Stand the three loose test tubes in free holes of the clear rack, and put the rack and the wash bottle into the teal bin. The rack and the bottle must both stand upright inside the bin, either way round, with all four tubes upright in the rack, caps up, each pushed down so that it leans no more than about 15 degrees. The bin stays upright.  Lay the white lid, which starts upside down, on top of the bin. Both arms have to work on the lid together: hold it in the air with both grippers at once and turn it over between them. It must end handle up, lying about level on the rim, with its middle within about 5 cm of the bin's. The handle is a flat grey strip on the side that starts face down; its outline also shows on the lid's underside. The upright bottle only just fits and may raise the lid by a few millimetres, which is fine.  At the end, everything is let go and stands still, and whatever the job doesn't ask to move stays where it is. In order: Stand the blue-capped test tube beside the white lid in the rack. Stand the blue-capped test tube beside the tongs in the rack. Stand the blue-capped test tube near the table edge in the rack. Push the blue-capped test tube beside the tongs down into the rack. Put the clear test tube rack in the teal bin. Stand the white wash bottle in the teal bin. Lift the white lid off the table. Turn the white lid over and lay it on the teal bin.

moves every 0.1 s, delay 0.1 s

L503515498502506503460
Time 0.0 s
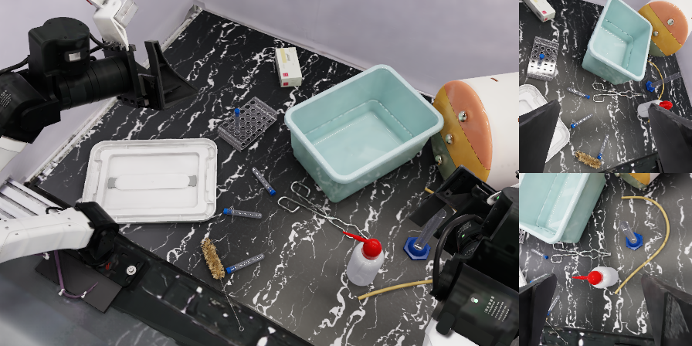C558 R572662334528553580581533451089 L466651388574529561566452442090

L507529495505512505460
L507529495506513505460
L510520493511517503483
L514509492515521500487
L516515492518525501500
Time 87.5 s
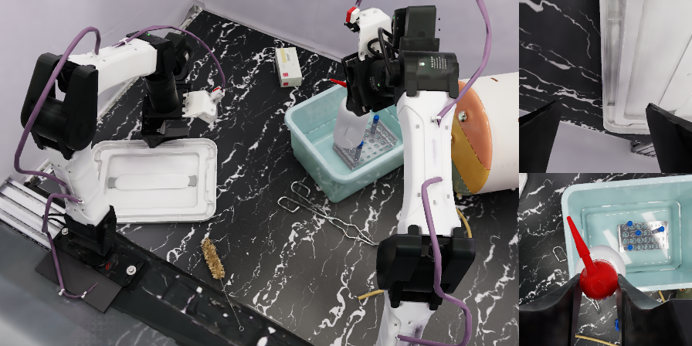C558 R542672398467571563589501546033 L440729422503600502504502400085

L487501486496500503500
L489500486496500503500
L490500486496500503500
L490500486496500502500
L490500486496500502500
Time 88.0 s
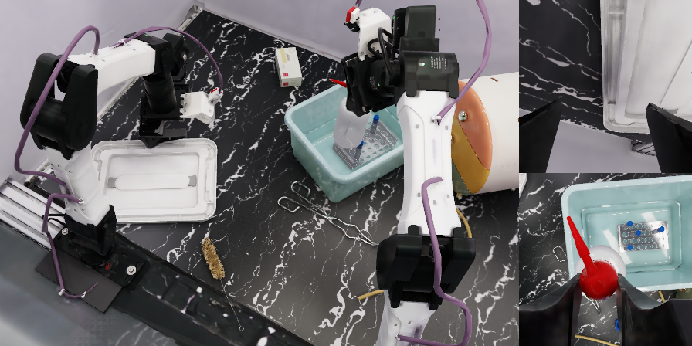C558 R542672398467571563589501546033 L439729422502600502504502400085

L491500487497500502500
L494498491
L496498493
L498499495
L499501497
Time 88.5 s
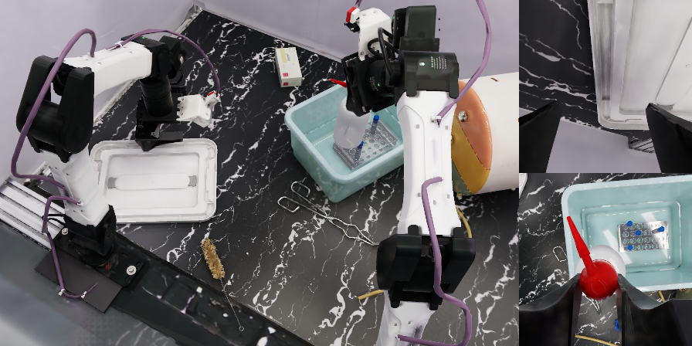C558 R542672398467571563589501546033 L437729420501600501503501400085

L499501498
hold
hold
hold
hold
R500516502 L500501500500500500477
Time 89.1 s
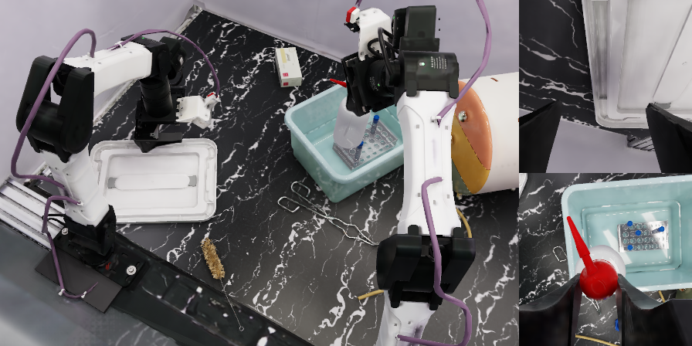C558 R542672398467571563589501546033 L437729419500600499503499400085

R501531504501500500490 L500501500500500500477
R501529503 L500501500500500500483
R503523513509500499490
R506515524516501498490
R506509522516501498490
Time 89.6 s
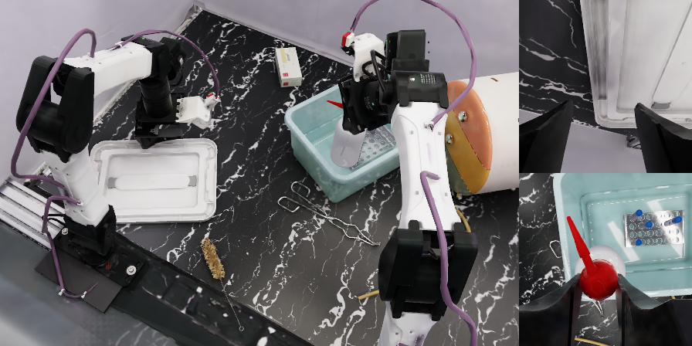C558 R542686397467574559589503546033 L437729419500600499503499400062

R505513518512501499490
R504517514509501499490
R503516508506500499490
R503520503503500499490 L502509500
R503519502502501499490 L503517500
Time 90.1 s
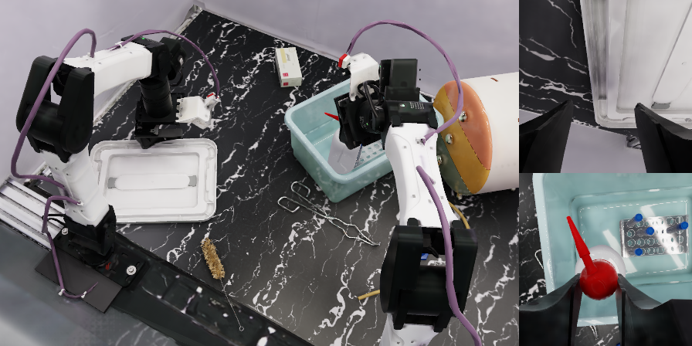C558 R542698399467571563589501546033 L437729418500600499503499400062

R503520501 L503521500
R503519500501501500490 L504519503
R502513502 L505517505
R502509503503500499490 L505515505
R503507503 L505514504
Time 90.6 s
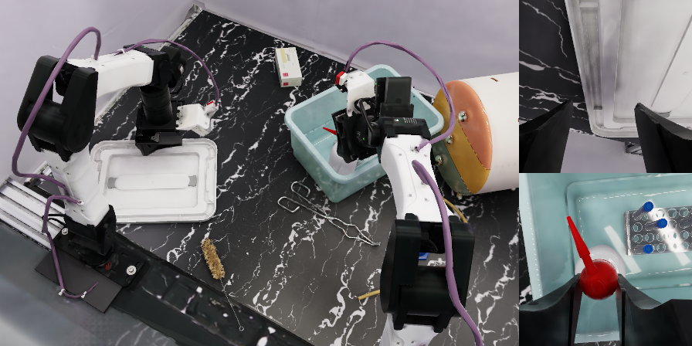C558 R543708397467572561589502546033 L436734417500600498503498400062

R502506503 L504512503
R502502503 L504510502
R502503503 L504511501
R502503503 L504512501
R502505502 L503515501
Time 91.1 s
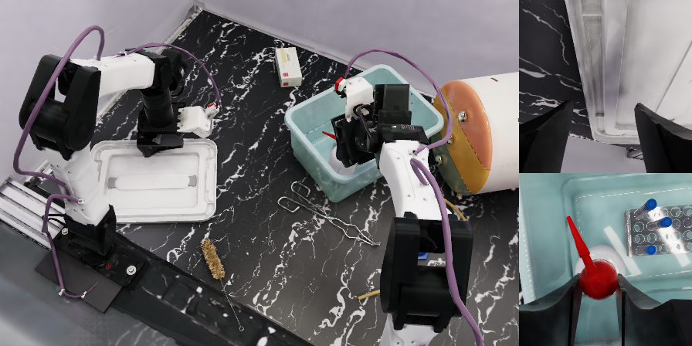C558 R543711397467571562589501546033 L436737418500600499503499400062

R502507502 L503515501
R502504502 L503512502
R502502503 L504509502
R502499503 L504506502
R502500502 L503506501
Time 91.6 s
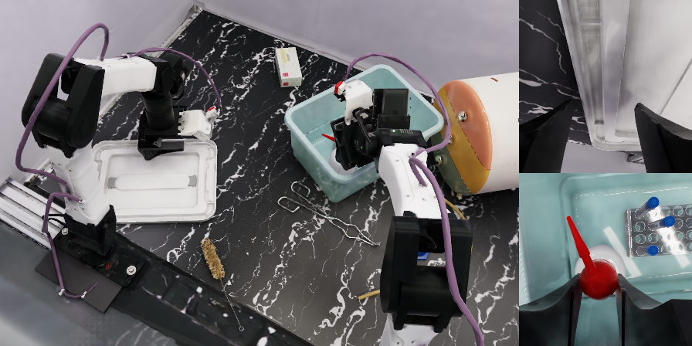C558 R543713397467571562589501546033 L436739418500600499503499400062

R502500501 L503506500
R502500501 L503506500
R502501501 L502505500
R502500501 L501503500
hold
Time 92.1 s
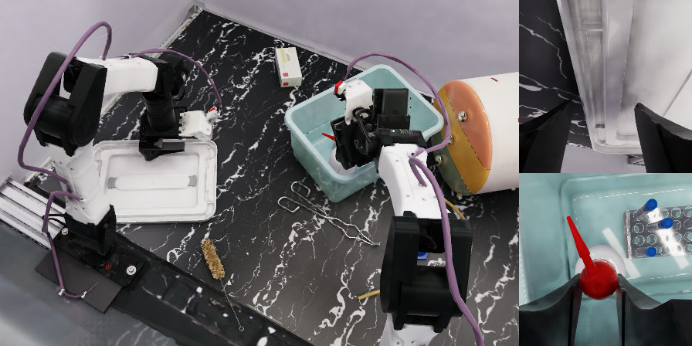C558 R543713398467571563589500546033 L437741418500600499503499400062

hold
hold
hold
R501500500499500500523 L501500499499500500460
R501500500499500500523 L501500499499500500460
R501500500499500500522 L500500500499500500460
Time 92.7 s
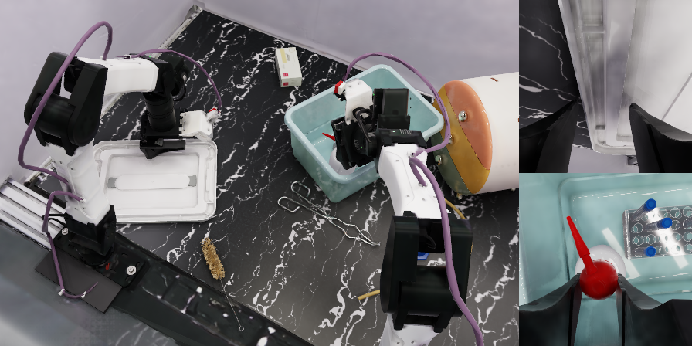C558 R543713398468571563589500545043 L437741418500600499504499400044

L501500500500500500464
L501500501500500500464
L501500501500500500465
hold
R502486495
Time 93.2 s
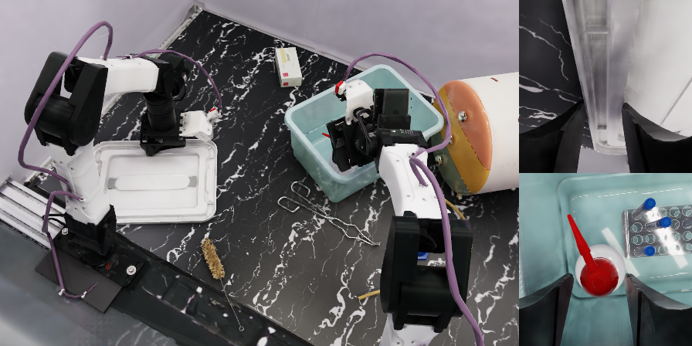C558 R543713398468571563589500545054 L437741418500600499504499400037

R504472490
R504467488499500501500
R499456481498500505500 L498487506
R493448476498499509500 L495474511499499500490
R488444471500501517500 L494462508496497500490
